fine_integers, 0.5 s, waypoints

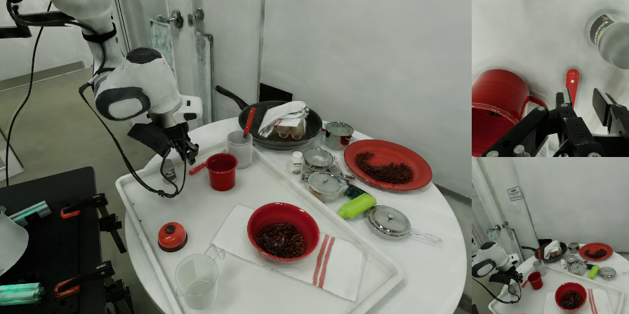R 454 177 69, 23 11 -97, -42 91 1, 26. Camera 308 -486 587, 33 72 -61, 91 -42 0
45364,17705,6924,-6160,28250,911,2623

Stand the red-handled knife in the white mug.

46709,18253,3533,-6165,28171,926,2698
